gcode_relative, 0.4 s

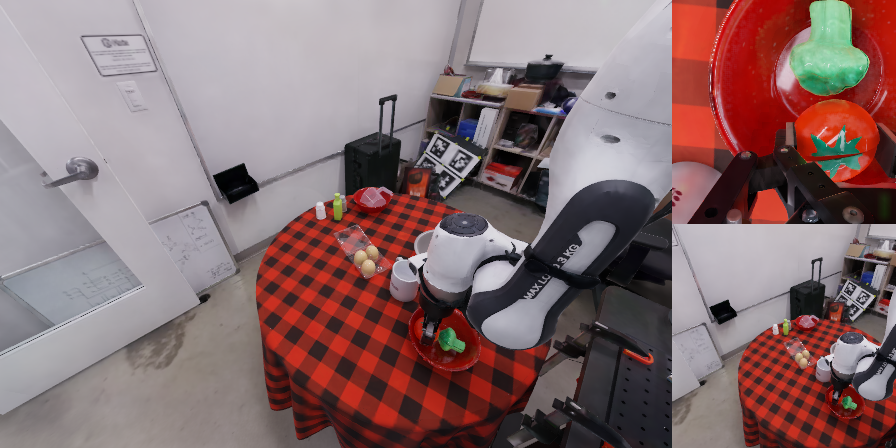R 454 85 41, -1 0 -100, -35 94 1, 58. Camera 361 442 642, 59 -51 -63, -68 -73 -5

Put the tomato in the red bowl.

G91 G1 X0.0 Y0.0 Z0.0 A0.0 B0.0 C0.0 S17.9
